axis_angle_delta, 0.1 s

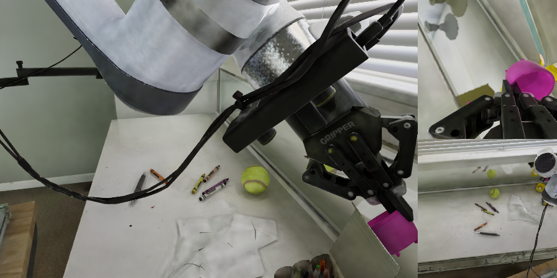R 568 -355 171, 36 -60 -71, -38 60 -70, 4. Camera 286 -483 344, 40 84 -37, 90 -43 0

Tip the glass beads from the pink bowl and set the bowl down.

position: -0.2 3.6 -0.6; rotation: 0.97 0.21 -0.15 3.2; gripper: 0.0
